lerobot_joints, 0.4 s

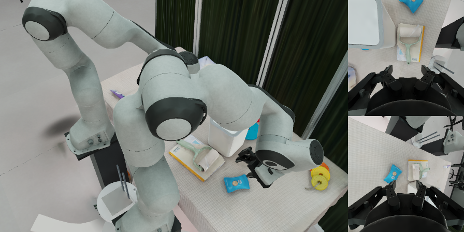R joints -11 -5 -16 -147 27 117 79, 347 -329 159, -11 53 -84, -16 82 54, 60. L joints -13 -17 -34 -153 -11 140 -8, 291 -41 183, 5 1 -100, -97 -26 -5, 85. Camera -205 -661 1092, 38 55 -74, 83 -56 1
{"right_j1.pos": -11.3, "right_j2.pos": -5.5, "right_j3.pos": -15.9, "right_j4.pos": -147.3, "right_j5.pos": 27.0, "right_j6.pos": 117.2, "right_j7.pos": 79.0, "right_grip.pos": 71, "left_j1.pos": -13.1, "left_j2.pos": -17.4, "left_j3.pos": -34.0, "left_j4.pos": -153.0, "left_j5.pos": -10.9, "left_j6.pos": 139.5, "left_j7.pos": -7.7, "left_grip.pos": 100}

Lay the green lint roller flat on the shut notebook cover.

{"done": true}
